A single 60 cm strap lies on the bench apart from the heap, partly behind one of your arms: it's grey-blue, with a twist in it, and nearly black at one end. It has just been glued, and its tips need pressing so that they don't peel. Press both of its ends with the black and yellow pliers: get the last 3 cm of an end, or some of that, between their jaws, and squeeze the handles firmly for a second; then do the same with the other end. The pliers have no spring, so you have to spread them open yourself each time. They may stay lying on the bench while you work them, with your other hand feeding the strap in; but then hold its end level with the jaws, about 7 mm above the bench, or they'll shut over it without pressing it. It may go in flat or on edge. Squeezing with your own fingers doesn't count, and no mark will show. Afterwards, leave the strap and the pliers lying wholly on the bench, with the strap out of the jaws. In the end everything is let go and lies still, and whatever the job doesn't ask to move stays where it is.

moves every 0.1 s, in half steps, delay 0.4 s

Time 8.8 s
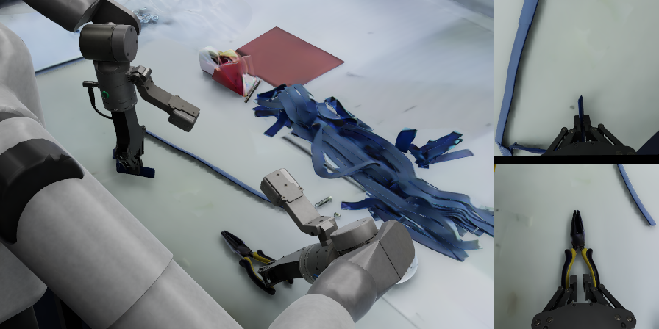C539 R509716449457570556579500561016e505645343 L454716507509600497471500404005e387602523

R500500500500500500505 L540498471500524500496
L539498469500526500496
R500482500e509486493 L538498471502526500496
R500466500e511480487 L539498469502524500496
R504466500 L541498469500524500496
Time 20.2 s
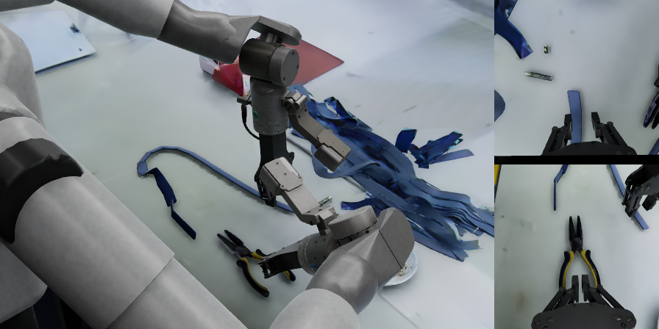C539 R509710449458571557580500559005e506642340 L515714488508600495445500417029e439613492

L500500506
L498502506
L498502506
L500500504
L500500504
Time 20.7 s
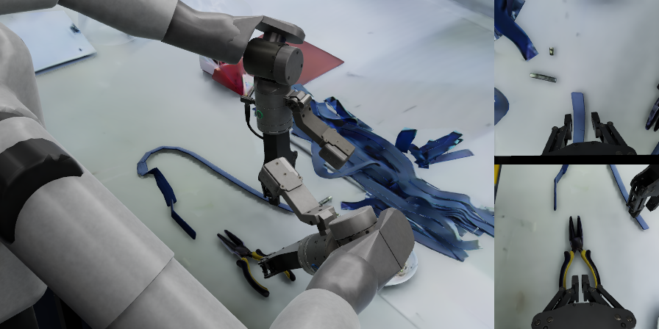C539 R509710449458571557580500559005e506642340 L516714489507600495446500416029e440614490

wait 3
R500506500 L500504502
R500512502 L500508502500498500500
R500514502 L500510500
R500516502498498500500 L500510496
R500518500 L500510496498498500500
R500514502 L502508496
R500514502 L502508496
R500514502500498500500 L501510492500498500500
R500512502 L500510494
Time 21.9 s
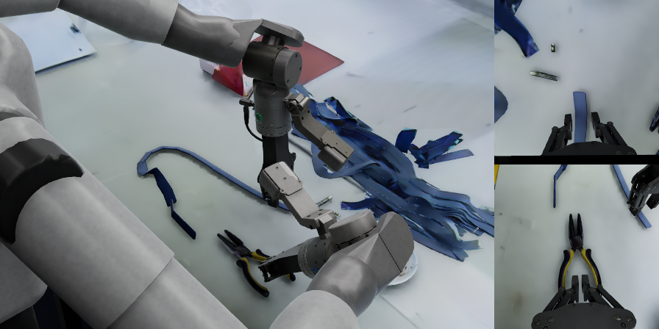C539 R509713449458571556580500560005e506643341 L515716490507600495447500415029e440615489

R500508500 L502508494
R500504500 L502506494e496516500
L500508496e496516502
L499508490
R500500500 L500500500500500500500
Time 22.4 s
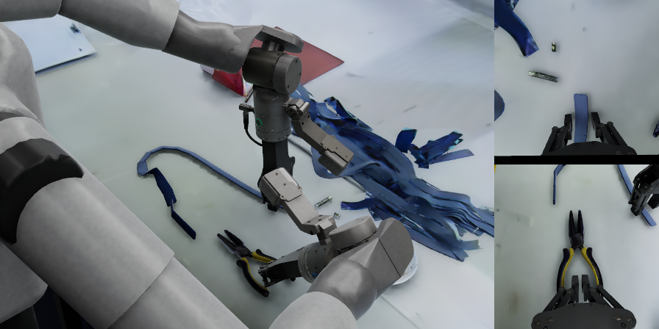C539 R509716449457571556579500561005e506644343 L516718490507600496449500414029e440617488

hold
hold
hold
R500502500500500500515 L500500500500500500489
R500502500500500500515 L500500500500500500489
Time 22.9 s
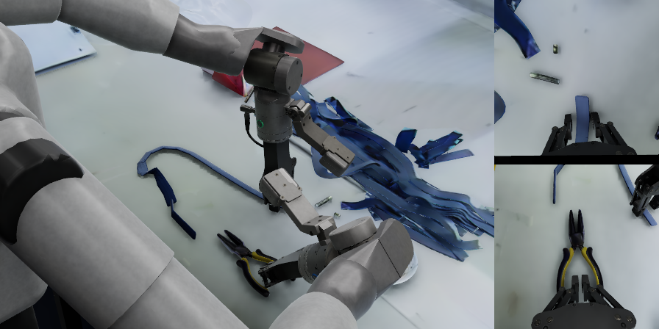C539 R509716449457571556579500561005e506644343 L516719490507600496449501414029e440619488

R500502500500500500516 L500502500500500500484
R500502500500500500508 L500506500500500500490
R500502500500500500511 L500506500500500500484
R500502500500500500508 L502506498498500500489
R500502500500500500505 L502504496
hold
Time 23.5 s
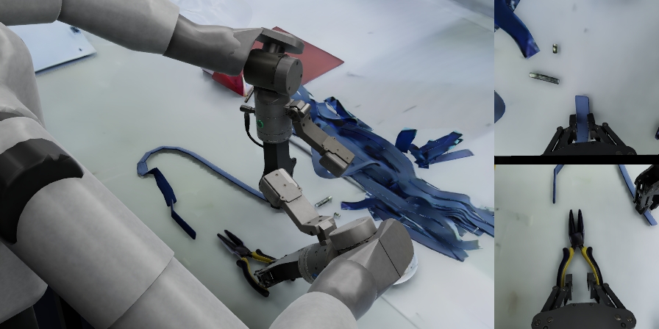C539 R509716449457571556579500561025e506644343 L516719491507600497449501414011e440619488

L500502496
L500502496
L500502496
hold
hold
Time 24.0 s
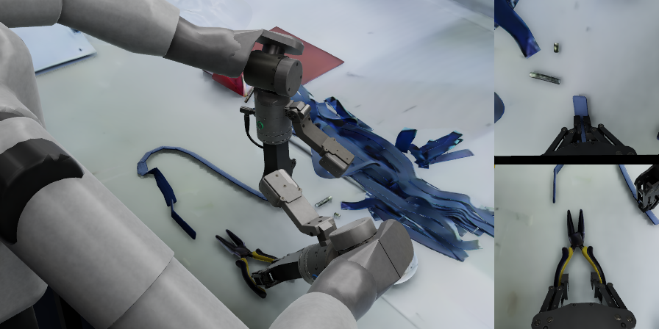C539 R509716449457571556579500561032e506644343 L516720491507600496449500414005e439619489

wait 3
R500482500 L486490495
R500466500 L472478494
R500464500 L450476492498510500496
R502474500 L437480489500520500496
R502484500 L445488489498518500496
R500490504500500500540 L445492487498518500496
R498494506500500500540 L437496491500520500496
R496496506502500500527 L429498488500522500496
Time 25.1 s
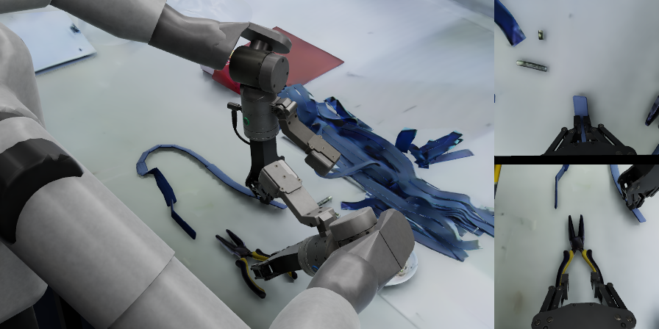C539 R509711449457571556579500561032e506643342 L507717489507600496443501418005e433615498

R496496504502500500509 L452498492500516500496
R496498504 L460498493498514500496
R496496506 L462498493498514498496
R496498506 L460500495500512500496
R498498504 L468498495500510500496
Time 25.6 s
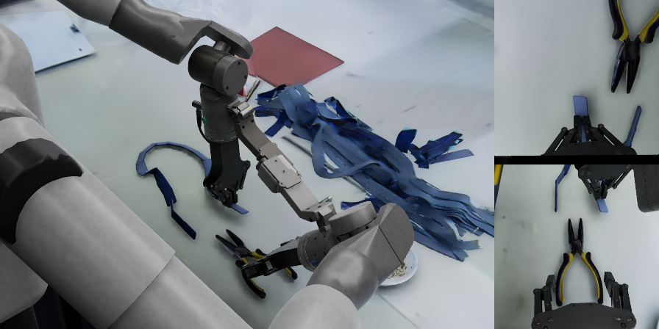C539 R508710450457571556579500561071e506642342 L492716486506600495431500428005e423611509

R498498504 L476498498500508500496
L480498500500506500496
Re508492503 L486498499
R498498504e508492505 L494502496
R498498502500498500500 L501504492500502500496e508494497
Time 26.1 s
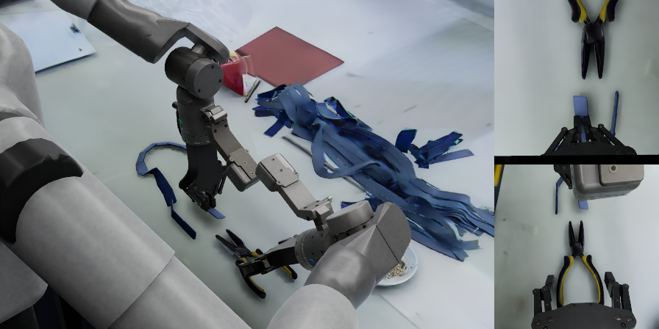C539 R508710450457571556579500561071e506642342 L484716484506600493424500436005e418609512

R496498506 L501506488e510494495
R496498506 L503506488500504500496
R498500504 L502504494
hold
hold
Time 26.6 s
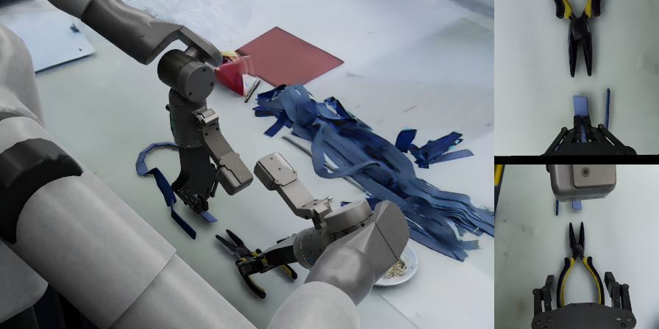C539 R507710451457571556579500561071e507642342 L482717483505600493422500437005e417608513

hold
hold
hold
hold
hold
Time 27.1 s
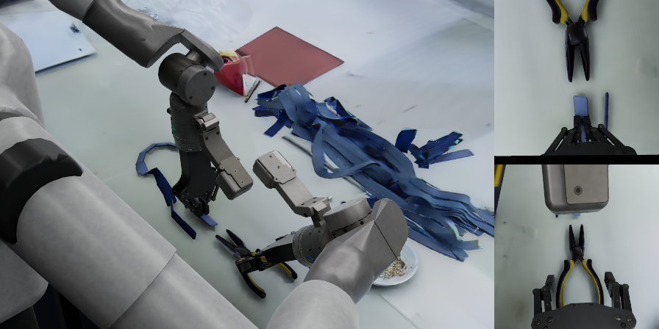C539 R507710452457570556579500562071e507642343 L482718482505600493421500438005e418608512

R500508500 L507502489
R498518502 L516504477
R494522502 L518502471
R494522502 L518502475
R496514500 L511500487
R498512500 L509500489
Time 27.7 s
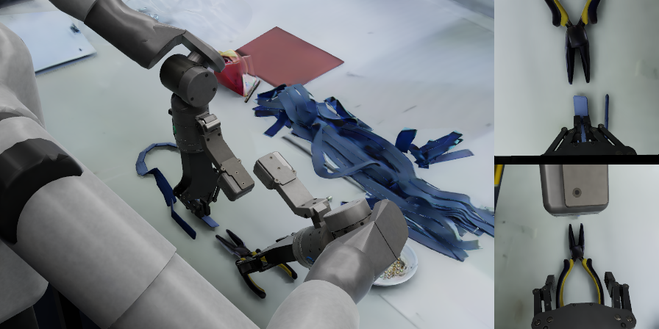C539 R507711452457571556579500561071e507642343 L484718480505600493421500439005e420608511

R498514500 L509500489
R496514500 L511500485
R496508500 L507500493
R496504500 L507498493
L509500491
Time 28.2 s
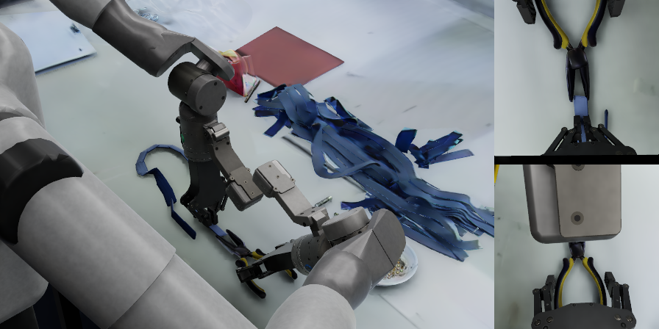C539 R507715452457571556579500561071e506644344 L486718476505600493421500439005e423610509

L511500487e515492489
L507500491e513490491
L506498500
L502498502
hold
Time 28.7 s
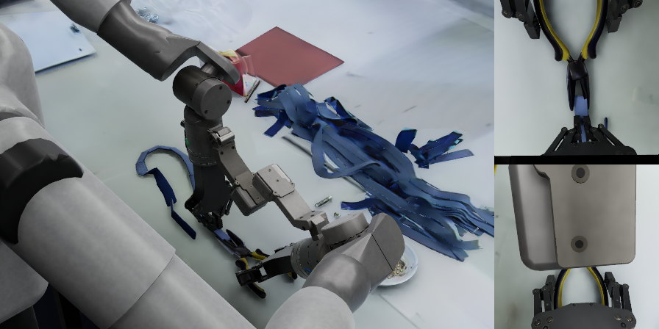C539 R506716452457571556579500561071e506644344 L488718473505600493421499438005e425610508

hold
hold
R500500502500500500460
R500500502500500500460
R500500500500500500460
R500500500500500500460
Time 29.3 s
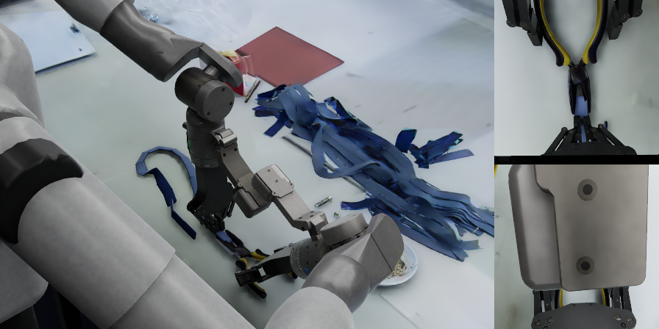C539 R506716452457571556579500561071e506644344 L489718473505600493421500438005e426609506

R500500500500500500460
R500500500500500500460
hold
hold
hold
